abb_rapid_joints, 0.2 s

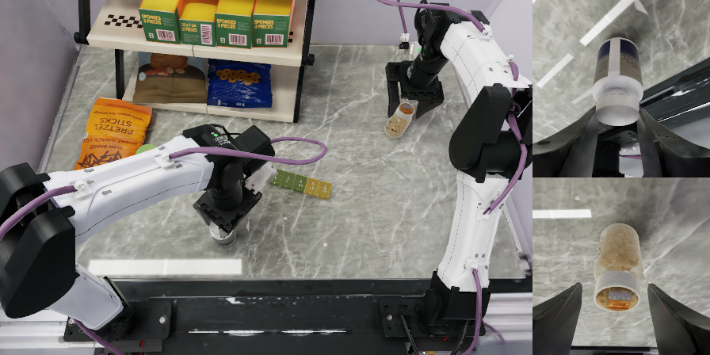R joints -2 137 125 -71 0 -1, 467 -323 87, 15 0 -99, -1 -100 0, 67. L joints -48 95 67 -61 -1 -7, 174 113 94, 1 -2 -100, -65 -76 0, 38. Camera -52 32 755, 45 -2 -89, -1 -100 2
T_ROB_R: MoveAbsJ [-2.3,136.5,124.7,-71.0,0.4,-1.0], vmax, fine, tool0;
T_ROB_R: g_MoveTo 66.7;
T_ROB_L: MoveAbsJ [-48.1,95.2,67.0,-61.4,-0.7,-7.1], vmax, fine, tool0;
T_ROB_L: g_MoveTo 37.8;

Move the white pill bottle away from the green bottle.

T_ROB_R: g_MoveTo 66.3;
T_ROB_L: MoveAbsJ [-48.7,97.9,67.1,-61.0,-0.7,-8.2], vmax, fine, tool0;
T_ROB_L: g_MoveTo 0.0;
